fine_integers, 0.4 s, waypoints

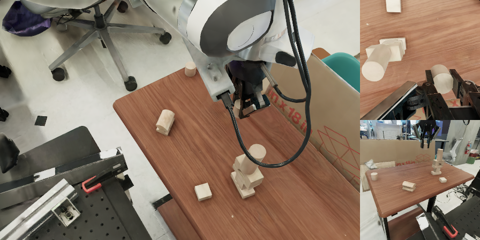R 589 53 164, 1 -2 -100, 19 98 -2, 29. Camera 274 -253 733, 28 49 -82, 87 -50 0
58933,5321,16399,3060,31121,-339,2863

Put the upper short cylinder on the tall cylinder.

56682,-418,18514,2757,31305,23,1
